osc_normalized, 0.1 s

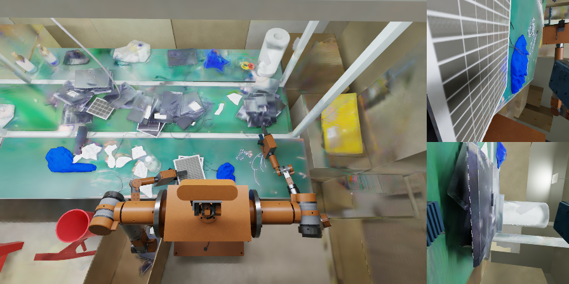R 518 -345 102, 96 22 -15, 14 4 99, 88. L 240 164 71, 26 -84 -48, 14 -46 88, 81. Camera -33 -8 1342, 36 -1 -93, 0 -100 1

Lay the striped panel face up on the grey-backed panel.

[0.000, 0.000, 0.000, 0.000, 0.000, 0.000, -1.00, 0.002, -0.001, -0.010, -0.001, 0.004, 0.000, -1.00]
